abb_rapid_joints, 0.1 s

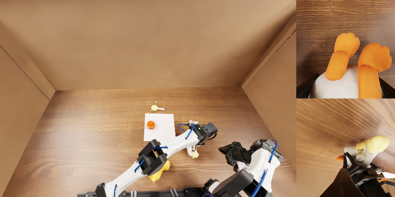R joints -56 71 49 -67 -36 90, 186 -350 138, 49 33 -81, -56 83 0, 0. L joints -64 149 137 -61 -15 -56, 286 -243 53, 35 -15 -93, -12 -99 11, 66. Camera -41 42 873, 62 -2 -78, -4 -100 0
T_ROB_R: MoveAbsJ [-56.4,70.8,49.1,-67.4,-35.8,89.5], vmax, fine, tool0;
T_ROB_R: g_MoveTo 0.0;
T_ROB_L: MoveAbsJ [-64.0,149.2,137.2,-60.7,-14.7,-56.1], vmax, fine, tool0;
T_ROB_L: g_MoveTo 66.4;

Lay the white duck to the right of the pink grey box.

T_ROB_L: MoveAbsJ [-64.0,150.0,135.9,-59.5,-14.9,-55.8], vmax, fine, tool0;
T_ROB_L: g_MoveTo 62.2;
